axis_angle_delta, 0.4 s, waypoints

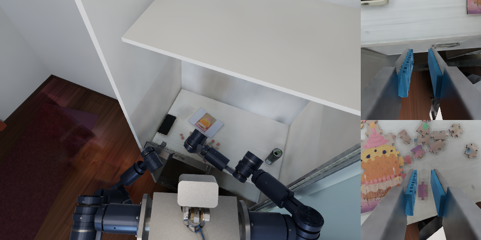R 464 -65 54, 35 -29 -89, -63 -78 0, 16. L 445 169 70, 43 -21 -88, -43 -90 1, 17. Camera -83 37 1326, 51 3 -86, 5 -100 -1

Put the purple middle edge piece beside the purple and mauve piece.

right position: 0.3 -0.3 -2.4; rotation: -0.02 0.49 0.87 1.1; gripper: 1.6
left position: 0.0 0.0 0.0; gripper: 1.6
